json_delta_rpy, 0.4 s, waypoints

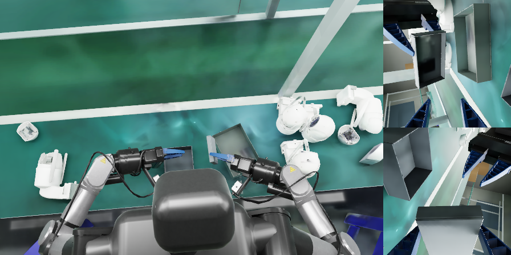R 295 -128 171, 41 86 -29, -3 33 94, 59. L 314 3 178, 12 -94 -31, -5 31 -95, 31. Camera 20 -33 1331, 32 -1 -95, -8 -100 -1

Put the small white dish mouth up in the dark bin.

{"right": {"position": {"x": -9.7, "y": 44.5, "z": 25.0}, "rotation": {"roll": 28.8, "pitch": 7.6, "yaw": -6.0}, "grip": 0.43}, "left": {"position": {"x": 1.4, "y": -7.4, "z": 6.7}, "rotation": {"roll": -2.4, "pitch": 2.1, "yaw": 0.9}, "grip": 0.32}}
